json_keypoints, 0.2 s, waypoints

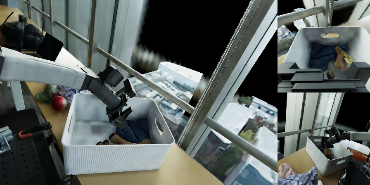R 592 4 107, 69 -28 -67, -40 -92 -3, 72. Camera 272 -377 537, 62 62 -48, 77 -59 23
{"arm": {"points": [508.8, 37.6, 187.0, 610.3, 46.0, 108.5, 573.3, -38.4, 105.8]}}

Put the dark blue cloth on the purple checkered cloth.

{"arm": {"points": [537.5, 24.0, 173.3, 637.8, 33.9, 93.0, 600.8, -52.4, 91.1]}}
